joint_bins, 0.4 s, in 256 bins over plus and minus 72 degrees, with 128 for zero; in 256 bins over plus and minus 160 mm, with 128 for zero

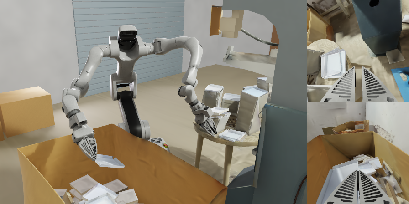R joints -11 -30 -6 -67 17 -44 29, 826 -340 185, 83 26 -50, 26 -96 -6, 1. L joints -59 38 148 -93 -158 9 63, 550 420 61, 19 52 -83, 37 -82 -43, 17. Base. Camera 1901 -394 832, -90 28 -34, 29 96 0

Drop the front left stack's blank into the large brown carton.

128 128 128 128 128 128 128 0 119 111 148 121 119 109 129 39 128 128 128
